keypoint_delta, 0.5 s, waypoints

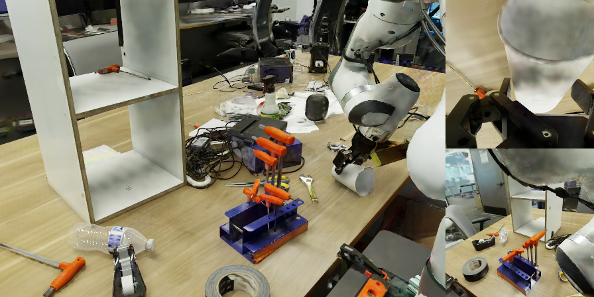R 378 585 1028, -19 91 36, -89 0 -46, 67. Camera 634, 0 45 89, 100 0 0

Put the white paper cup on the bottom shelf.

R503506500497501497505501502
